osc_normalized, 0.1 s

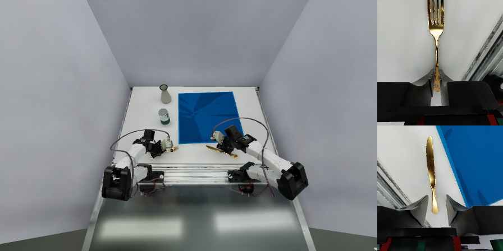R 172 -191 70, 28 34 -90, 91 -38 14, 40. L 153 242 17, 16 -43 -89, -93 -37 1, 11. Camera -181 43 972, 50 0 -86, 0 -100 0

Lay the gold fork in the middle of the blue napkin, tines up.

[-0.006, 0.010, -0.077, -0.024, 0.039, 0.008, 0.20, -0.004, 0.001, 0.013, -0.011, -0.084, -0.002, 1.00]
